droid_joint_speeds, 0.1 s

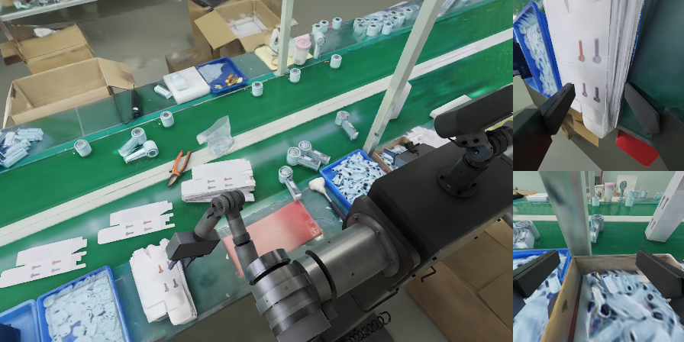R joints 60 -73 -77 -119 27 25 -7, 365 -419 125, 92 0 -39, 0 -100 0, 80. L joints -92 -101 101 -118 54 119 18, 338 557 99, 0 58 -81, -3 -81 -58, 52. Camera -120 513 1137, 52 -29 -80, -48 -88 0

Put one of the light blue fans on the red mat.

[0.00, 0.00, 0.00, 0.00, 0.00, 0.00, 0.00, 0.00, 0.04, 0.16, 0.14, -0.01, -0.22, 0.15, -0.27, 0.35]
